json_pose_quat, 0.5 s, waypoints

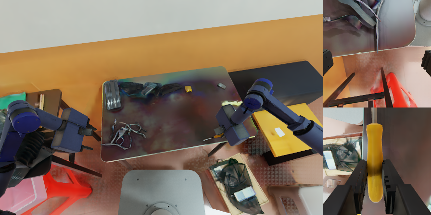R 384 -284 61, -1 0 -100, 96 27 -1, 12. L 349 305 103, 1 -34 -94, -100 -2 0, 81. Base. Head 0 60. Camera 135 -1 751, 50 0 -87, 0 -100 0
{"right": {"position": [0.384, -0.284, 0.061], "rotation": [0.006, -0.605, -0.796, 0.002], "gripper": 0.012}, "left": {"position": [0.349, 0.305, 0.103], "rotation": [0.122, 0.702, -0.691, 0.125], "gripper": 0.081}, "base": [0.000, 0.000, 0.000], "head": [0.000, 1.048]}

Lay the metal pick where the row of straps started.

{"right": {"position": [0.454, -0.235, 0.047], "rotation": [0.002, -0.798, -0.603, -0.017], "gripper": 0.000}, "left": {"gripper": 0.082}}
